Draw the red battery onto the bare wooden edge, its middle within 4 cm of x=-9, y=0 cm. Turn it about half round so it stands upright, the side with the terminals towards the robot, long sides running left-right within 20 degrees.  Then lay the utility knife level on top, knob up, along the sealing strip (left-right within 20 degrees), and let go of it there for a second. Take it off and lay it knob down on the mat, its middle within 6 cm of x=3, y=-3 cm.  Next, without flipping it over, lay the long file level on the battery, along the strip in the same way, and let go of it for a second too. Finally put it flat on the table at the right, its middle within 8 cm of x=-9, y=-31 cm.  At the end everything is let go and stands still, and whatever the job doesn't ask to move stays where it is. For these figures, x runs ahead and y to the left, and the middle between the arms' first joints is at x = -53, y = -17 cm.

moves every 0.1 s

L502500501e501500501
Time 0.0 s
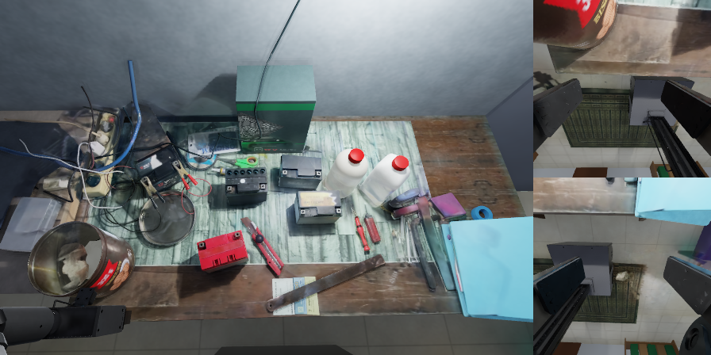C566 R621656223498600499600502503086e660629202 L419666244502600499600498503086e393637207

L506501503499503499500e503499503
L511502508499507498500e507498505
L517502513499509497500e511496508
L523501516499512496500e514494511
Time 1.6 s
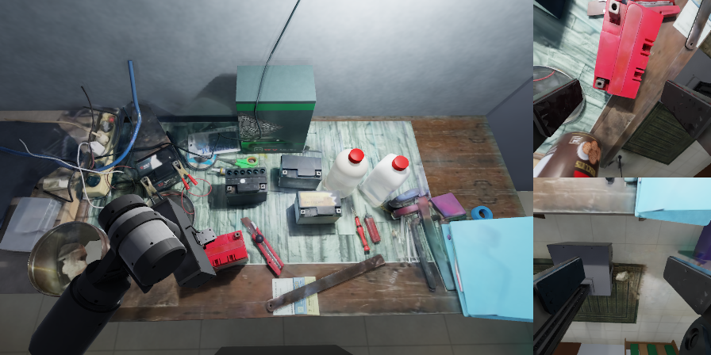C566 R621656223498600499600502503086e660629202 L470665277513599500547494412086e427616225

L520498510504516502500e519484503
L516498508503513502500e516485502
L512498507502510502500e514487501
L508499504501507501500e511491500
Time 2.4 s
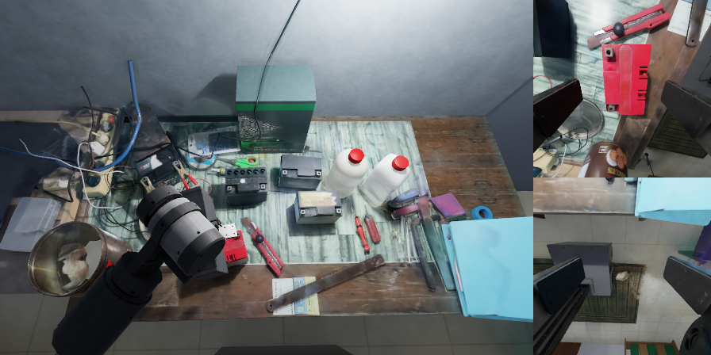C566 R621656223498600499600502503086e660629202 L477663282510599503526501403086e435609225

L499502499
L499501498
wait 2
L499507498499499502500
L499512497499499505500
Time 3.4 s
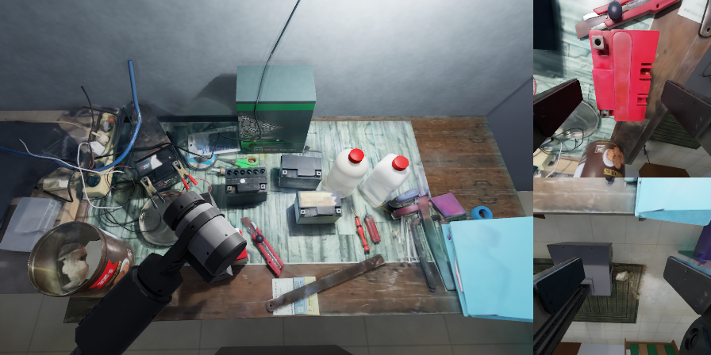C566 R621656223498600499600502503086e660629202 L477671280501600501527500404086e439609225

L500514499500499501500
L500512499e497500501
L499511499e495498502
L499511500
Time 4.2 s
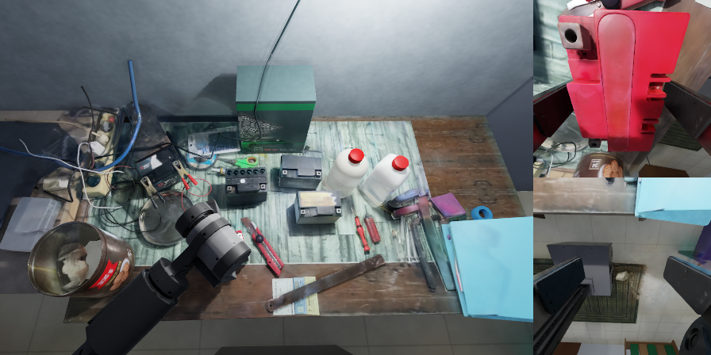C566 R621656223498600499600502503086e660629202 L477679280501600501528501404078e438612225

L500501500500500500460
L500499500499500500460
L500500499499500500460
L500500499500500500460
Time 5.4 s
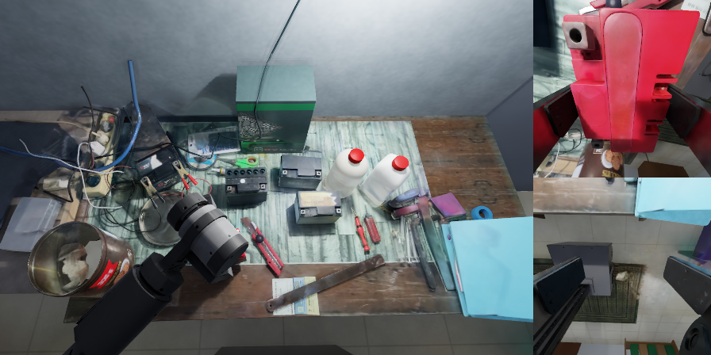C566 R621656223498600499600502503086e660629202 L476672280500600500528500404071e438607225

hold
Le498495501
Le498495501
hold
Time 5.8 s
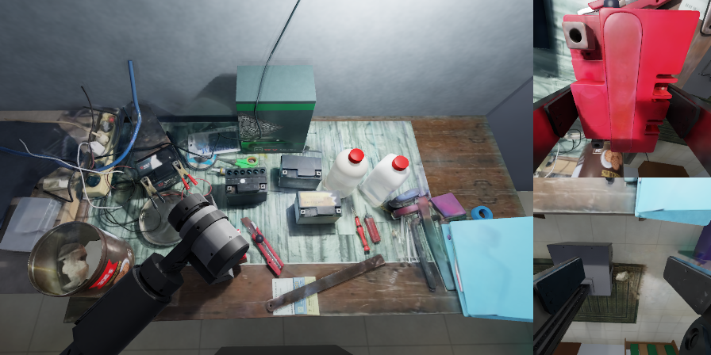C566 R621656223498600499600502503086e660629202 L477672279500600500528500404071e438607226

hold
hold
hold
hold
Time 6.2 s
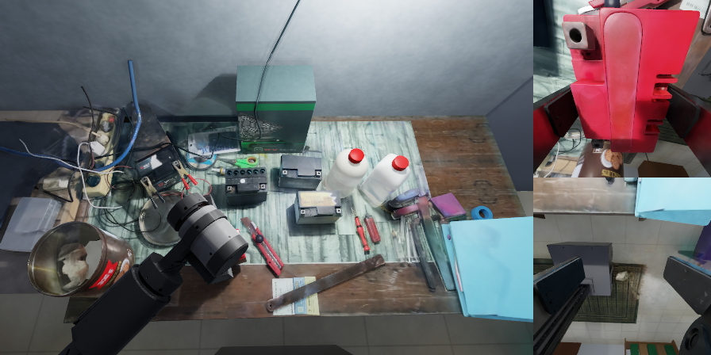C566 R621656223498600499600502503086e660629202 L476672279500600500528500404071e438607226

L501500495500492500490
L502500490500485500490
Re509492497 L501501488500484501490
Re510490496 L501501488500483501490
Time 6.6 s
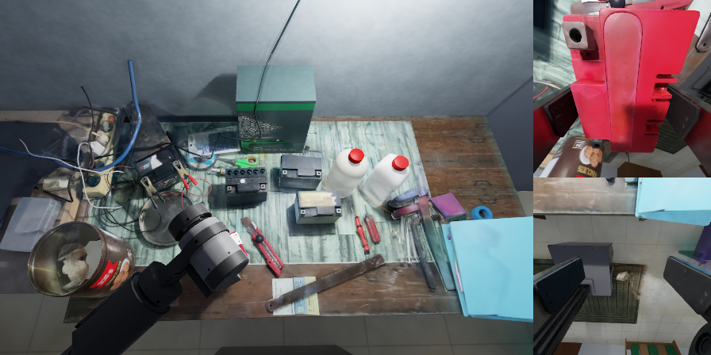C566 R621656223498600499600502503086e661628202 L477671275500600500549501413071e436611225

L501501488500483500490
L501500488500483500490
R496500503500502501500 L501500487500483500490
R491500506499504501500 L502501487500483500490
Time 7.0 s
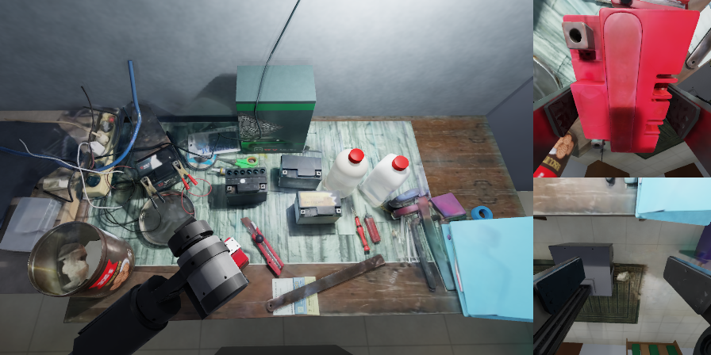C566 R620656224498600499600502501086e661627202 L478671270500600501571501429071e434616224

R490500507499505502500 L501501488500483500490e494507499
R490500507499505502500e500494503 L501501488500483500490e493505500
R490500507499506502500 L501501488499483500490
R490500507499507503500 L501500488499484500490
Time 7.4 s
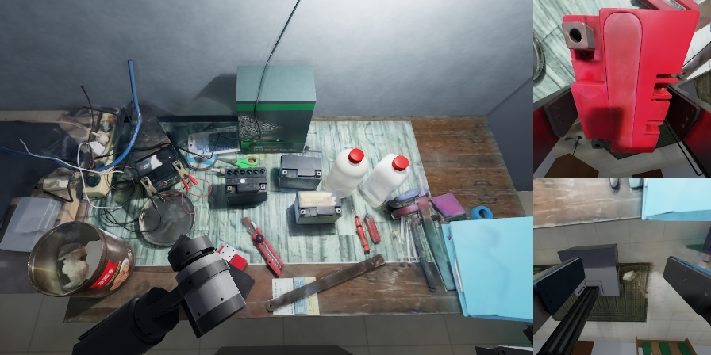C566 R615656227494600498600506492086e660626204 L478671265499600500587500451071e433620223

R490500507498508503500 L502500488500484500490
R490500507498509503500 L502501488500483500490
R490500507498509503500 L502501487500483500490
R490500507498510503500 L502500487500483500490e495505499
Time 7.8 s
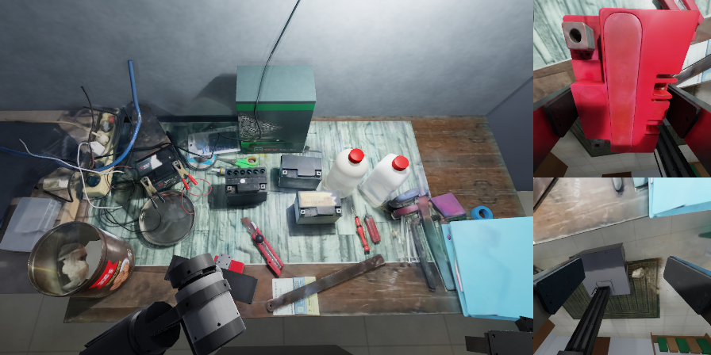C566 R611656230489599495597509479086e657626205 L479671259499600500597501477071e433624222

R489500507498511504500 L502500488500483500490e494503499
R489500507498511504500e494505502 L501501488500483500490
R490500507498512504500e493506502 L500501493500477500490
R490500507498512505500 L500500498500471500490
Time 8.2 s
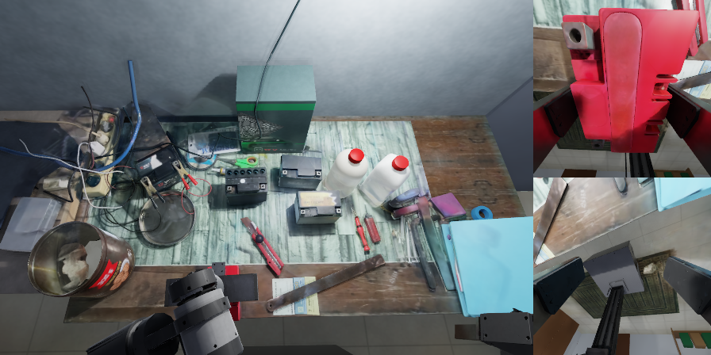C566 R606656233483598494591514461086e655628207 L480671256499600500599501512071e433627221

R490500507498513505500 L500500500500464500490
R490500507498514505500 L501501499500458500490e502502499
R489500507498514505500 L501501499500457500490e501500500
R489499507497514505500 L500500500500457500490
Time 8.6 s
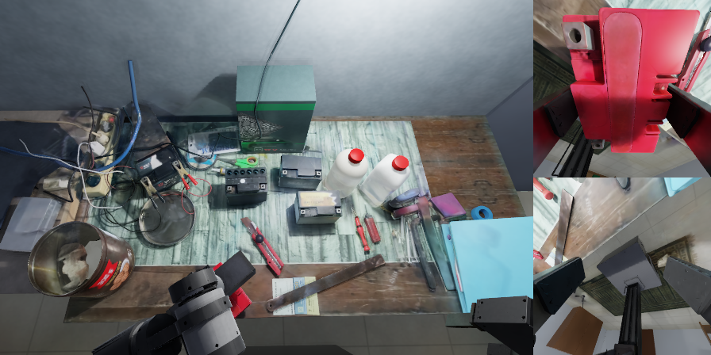C566 R602656235474597495580518442086e654629206 L480671256499600500571500570071e435628220

R490499507497514505500e494508500 L501500500500463500490
R490500507498515505500e493510499 L501500499500469500490
R489500507498514505500 L500505499500477500490e496501500
R489499507498514505500 L500511499500484499490e490501502
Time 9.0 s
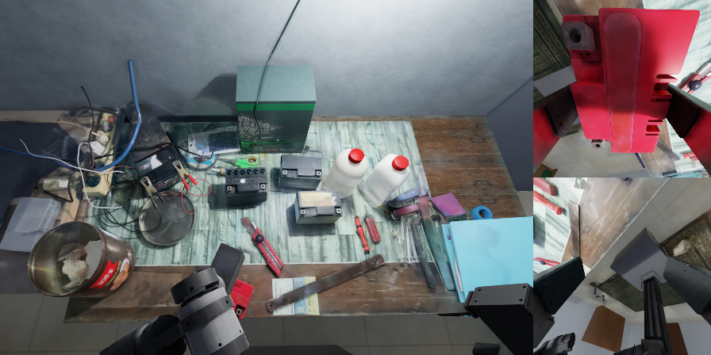C566 R597656238466594498563521425086e651633206 L480673256500600500534500594071e437630219

R489499507498514505500 L500512500500485500490
R490500507497514505500 L500512500500485500490
R489500507497514505500e493510498 L500511500500491500490
R489499507498514505500e492511498 L500511499499497500490e491499502
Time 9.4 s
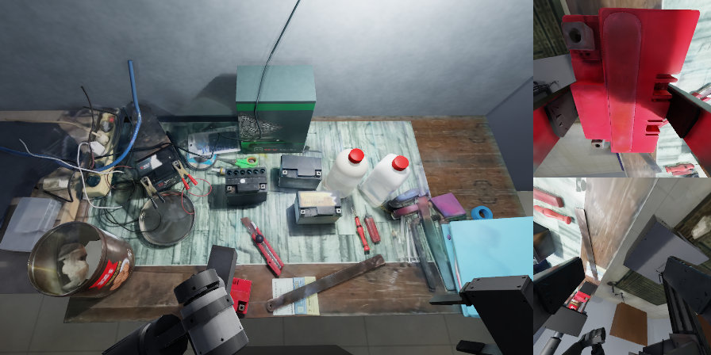C566 R592656241459591502543521412086e649636205 L480678256499600500517500599071e435633218

R489499507498514505500 L501509499e489496504
R490499507498514505500 L500506500
R494499504499508503500 L499503500500500500516
R499500502 L500501500500500500516
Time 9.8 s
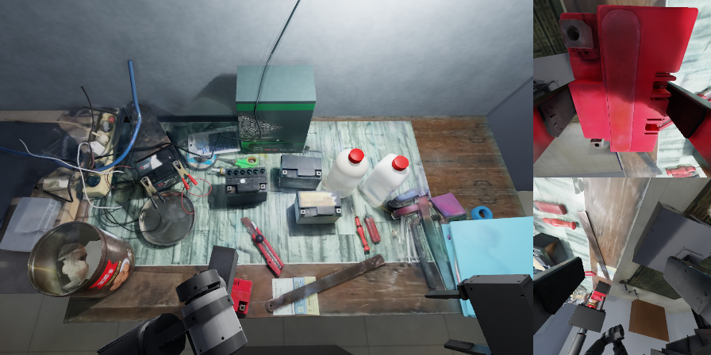C566 R589656242455589506528520406086e648639204 L480680256500600500517500599082e433632219

L501501500500500500509
hold
hold
hold
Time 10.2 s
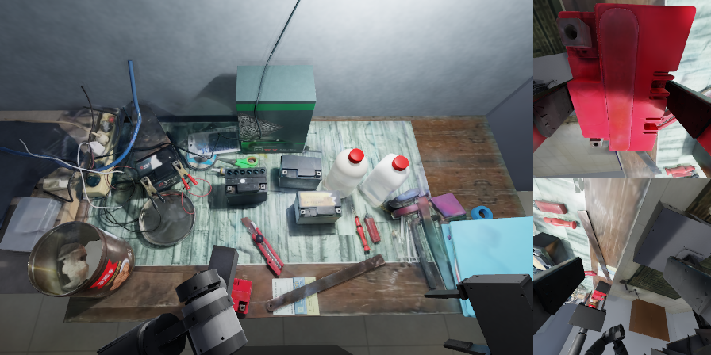C566 R589656243454589506527520406086e648639204 L480680256500600500517500599087e433632219

R494495503499506502500 L500493499
R489492506498512504500 L500486500
R483488509498513505500 L499477501
R478484512498514505500 L499470501501501499500
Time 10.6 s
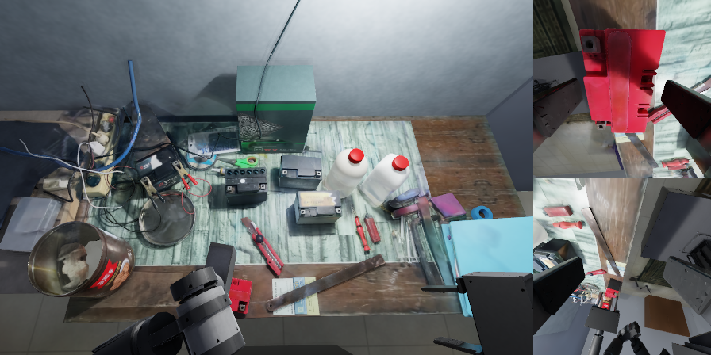C566 R583652246451586511509518402086e645639206 L479672257500600500517500599087e432628220

R471479514498514505500e475495516 L491467510507503495500e481486508
R466475516498514505500e469492519 L482465518511504492500e467491506
R464474516498513505500 L477466521512504492500
R465475515498513505500 L478467521513504491500
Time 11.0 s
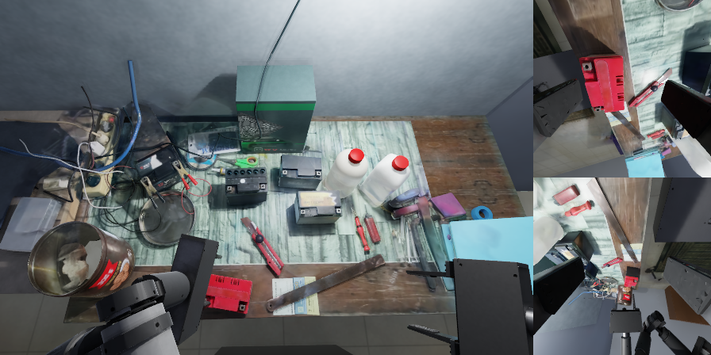C566 R569641252447583519486514402086e634635213 L473657264512598516522482596087e422625222

R464475514498514505500 L478467521513504490500
R464475514498514505500 L478467521513504490500
R464475513498513505500e465486512 L478467521513504491500
R464475512498513505500e463486510 L478467521513505491500
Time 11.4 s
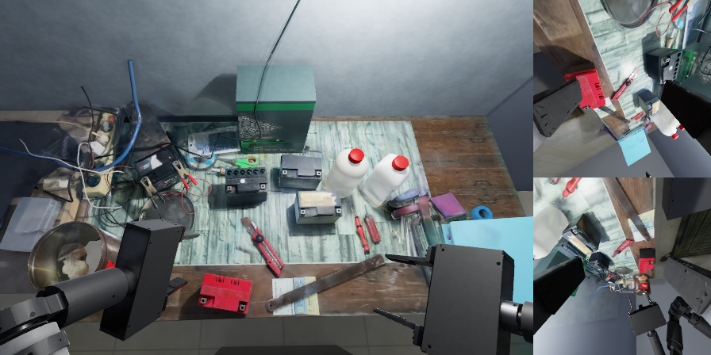C566 R553631258446580528464507407086e622629218 L463642273528590534525459588087e410625220

R479486506499507503500 L488482512507502494500
R495496501 L497497503
hold
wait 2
R497502502e499499500
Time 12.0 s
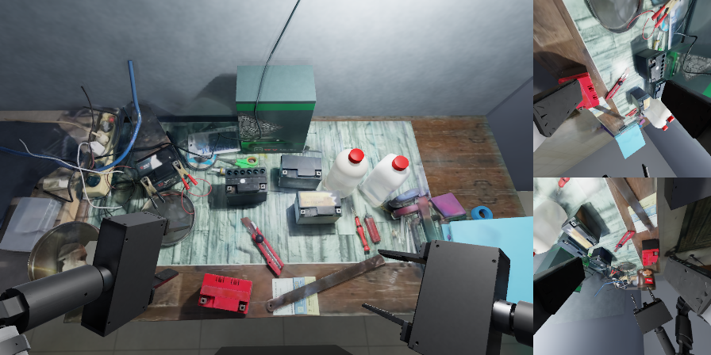C566 R550628260445578529460506409086e617627219 L461639275531587537524455586087e406624219

R487507504498500500500e497500500
R475514506496501501500e494500500
R464521509496502502500e492501499
R457529512495503502500e489502498
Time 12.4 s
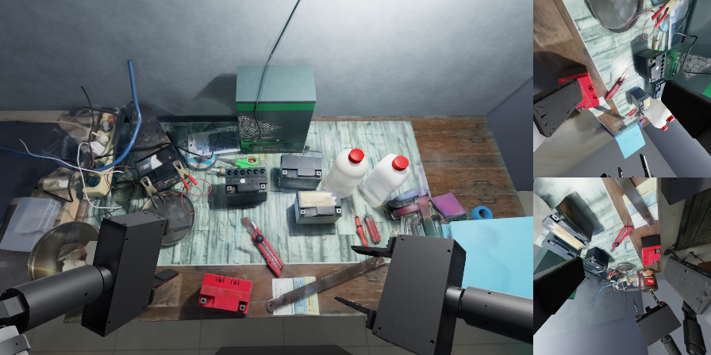C566 R537636263445579526458500409086e615627219 L461639275531587537524455586087e406624219

R454536515495504502500e486502498
R453542517496504502500e485503497
R456548518497505502500e484503497
R460551519498506501500e484503496
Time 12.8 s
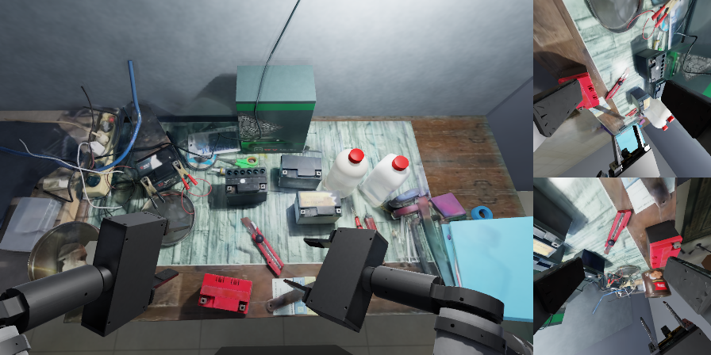C566 R518655271444579526451494413086e608628218 L461639275531587537524455586087e406624219

R465551520500506500500e483502496
R472548520502506500500e484503495
R478543520503505501500e486503495
R484537518504504501500e487503495
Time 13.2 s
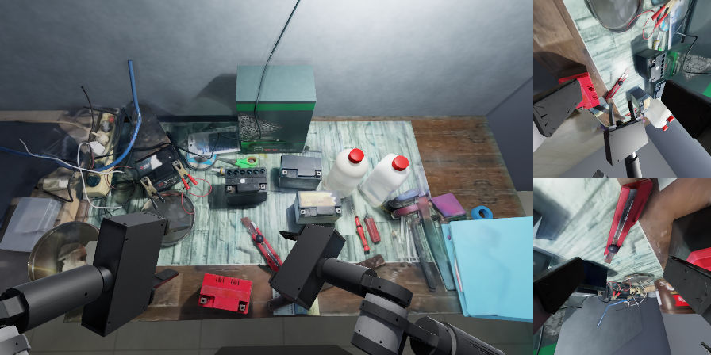C566 R506675280446578533444496417086e601629216 L461639275531587537524455586087e406625219

R489529515504504500500e489502496
R493520511503503500500e491501497
R496511507e495501498
R499504502e498500499
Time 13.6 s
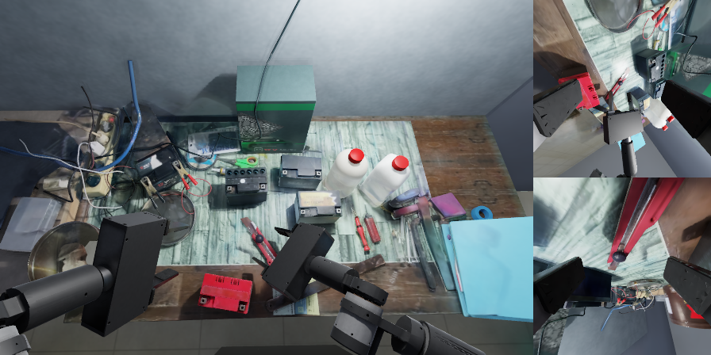C566 R504683284448577538440499420086e598630215 L461639275531587537524455586087e406625219

hold
hold
hold
hold
R498506501501499500481
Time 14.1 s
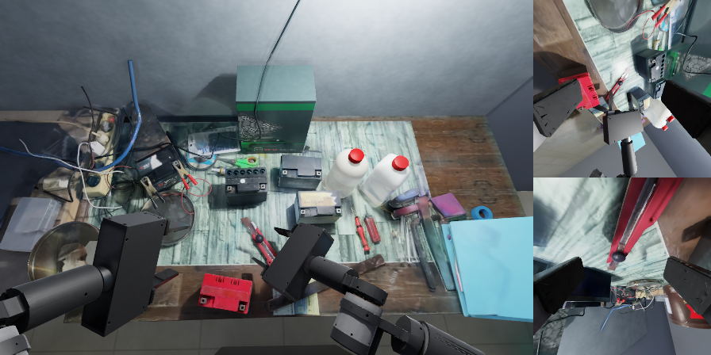C566 R504683284448576538441499419080e598630214 L461639275531587537524455586087e406625219

R496512501501498500481
R497514500500498499494
R496509499
R498510499
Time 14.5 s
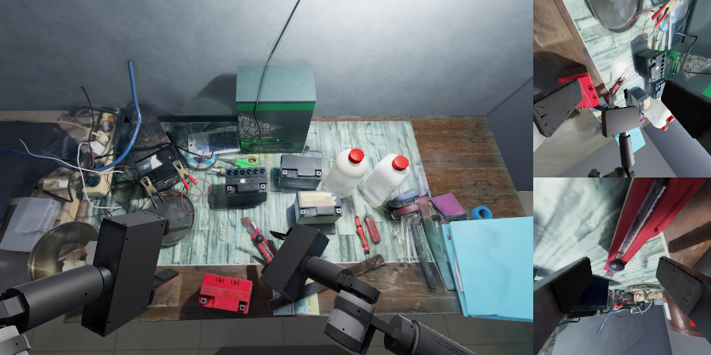C566 R502688284447577537443500418069e596631213 L461639275531587537524455586087e406625219

R499513500
R500508500
R500506499
R500507500
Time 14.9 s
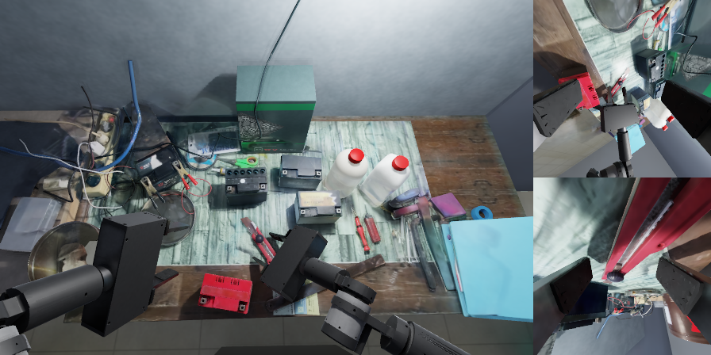C566 R502692284447577537443500418069e595632212 L461639275531587537524455586087e406625219

R500504500500500500460
R499501499500500500460
R499501499500500500460
R500500500500500500467
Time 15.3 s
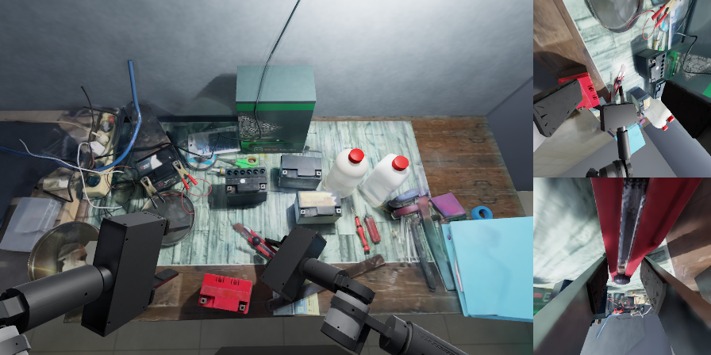C566 R502692284447576537443500418033e595632212 L461639275531587537524455586087e406625219

R500500500500500500468
R500500500500500500468
R500500500500500500468
R500495500
R500489500
R500482500
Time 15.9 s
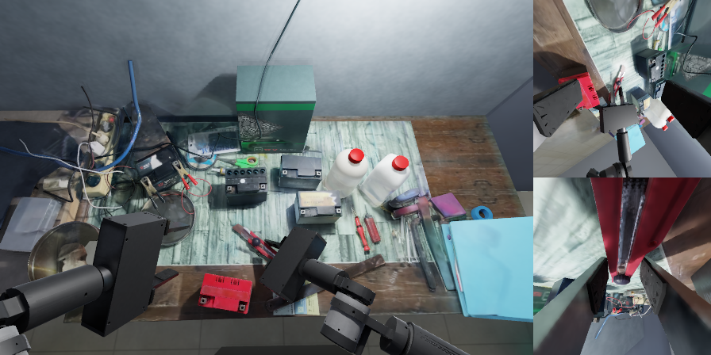C566 R502690284447577537443500418033e595631213 L461639275531587537524455586087e406625219

R501477501
R496471492500495500490
R490466484500491500490
R486466477500488501490
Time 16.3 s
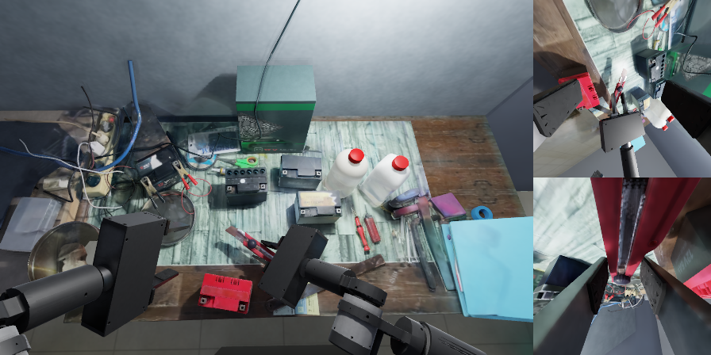C566 R499677279444577531451500413033e597627216 L461639275531587537524455586087e406625219

R484467471500485501490
R483467470500485500490
R482467470500485500490
R490481483500492500490
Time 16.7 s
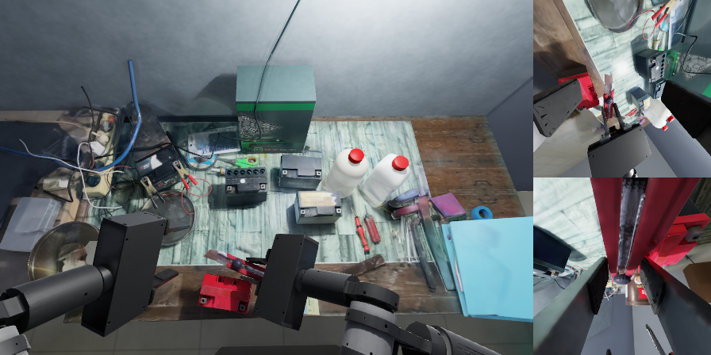C566 R492664267438576519471500404033e596621218 L461639275531587537524455586087e406625219

R498495497
hold
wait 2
R498501494500498500490
R496502488500497500490
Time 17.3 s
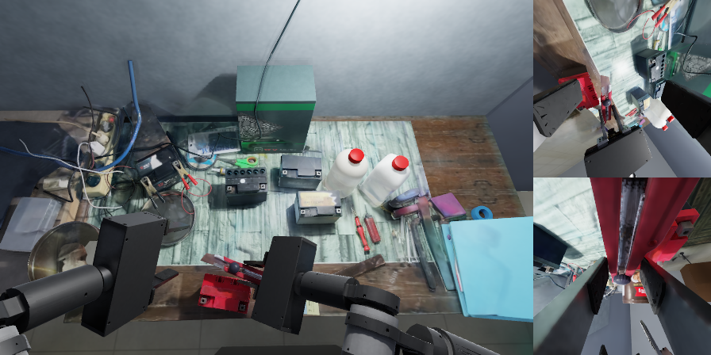C566 R491663265438576518473500404033e596620218 L461639275531587537524455586087e406625219

R496503487500497500490
R497503490500497500490
R496502491500497500490
R496502488500497500490e497509495
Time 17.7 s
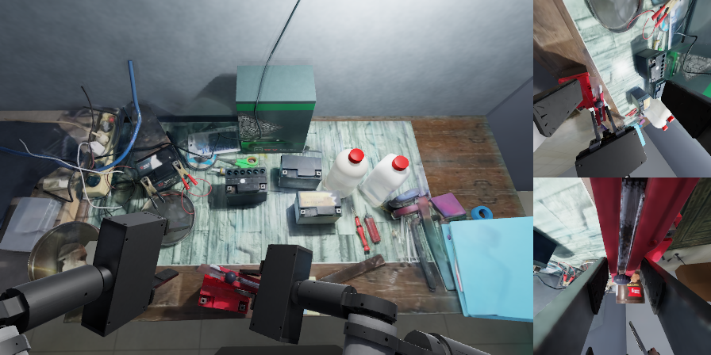C566 R490664260437576515477500403033e595622217 L461639275531587537524455586087e406625219

R496503487500496500490e497511495
R496502490
R496504491500498500490
R496508490500497500490
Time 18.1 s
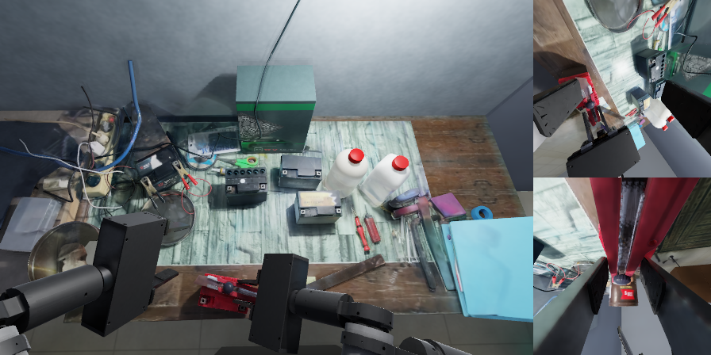C566 R488666256437577512481500402033e595625216 L461639275531587537524455586087e406625219

R498506493
R499506497
R499508499
R500507500
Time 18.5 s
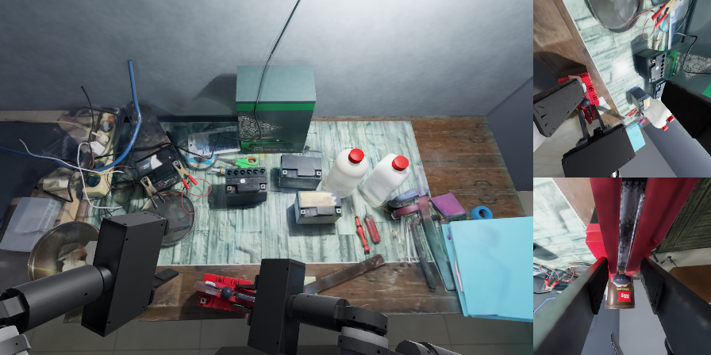C566 R487668254436576511483499402033e594627215 L461639275531587537524455586087e406625219

R500505500
R500503500500500500523
R500501500500500500523
R500500500500500500513
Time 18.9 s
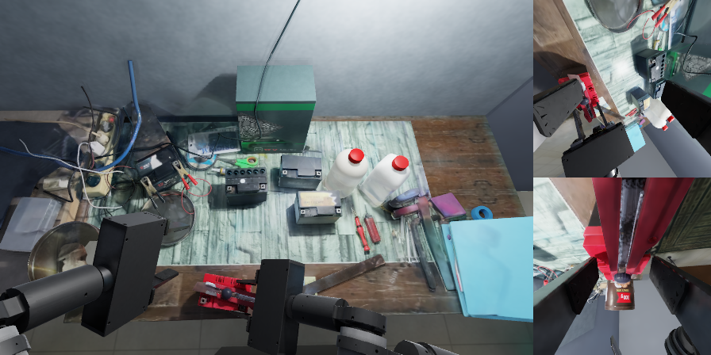C566 R487669253436576511483499402055e594627215 L461639275531587537524455586087e406625219

hold
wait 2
R501494500
R501488500
R502481500
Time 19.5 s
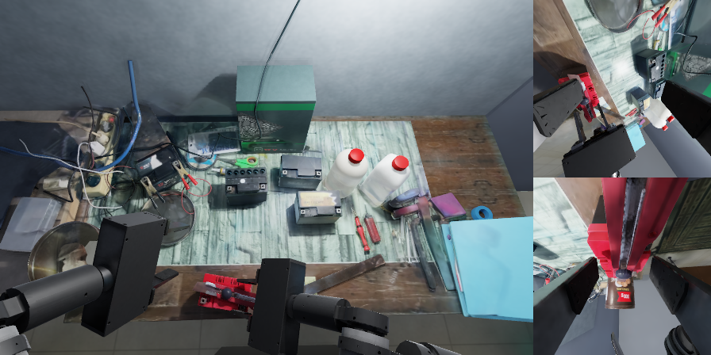C566 R488667254437577511483500401055e595626215 L461639275531587537524455586087e406625219

R503476499
R501486499
R500497500
hold
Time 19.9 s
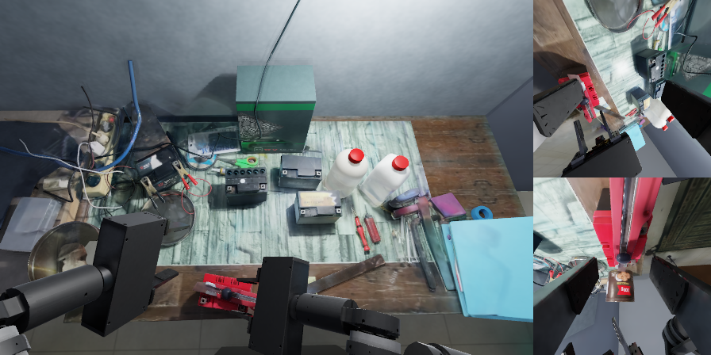C566 R488661254436576511483500401055e595624216 L461639275531587537524455586087e406625219

hold
R499505500500502500500
R498511501500504501500
R497514501500504501500
R498509500
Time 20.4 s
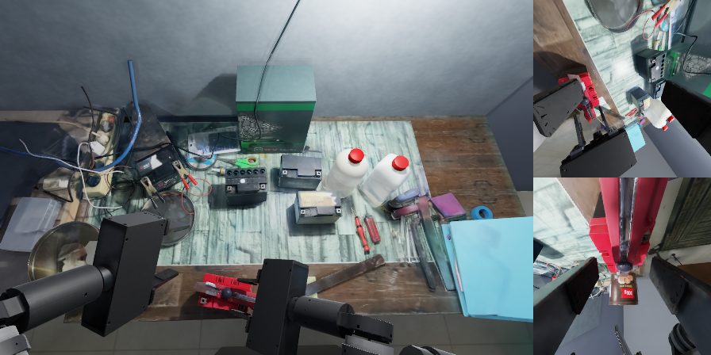C566 R488665254436576514478499402055e595627215 L461639275531587537524455586087e406625219

R499508499
R500511500500501500500
R500510500
R500508500
